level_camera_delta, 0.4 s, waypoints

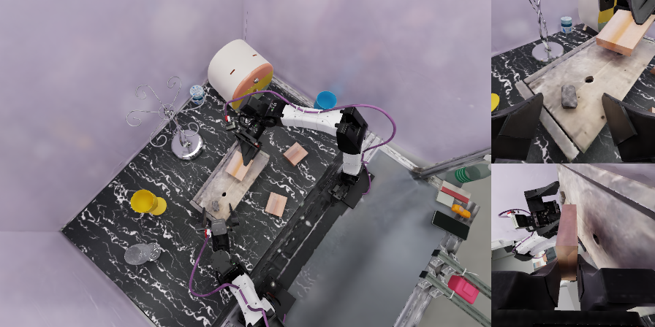R 12 860 259, -55 37 -75, 25 93 28, 21. L -90 899 95, -16 3 99, 99 -2 17, 90. Camera 1056, 1 96 28, 100 -1 0

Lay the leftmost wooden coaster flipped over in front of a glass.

R484466476505510505479 L496437509492518506501
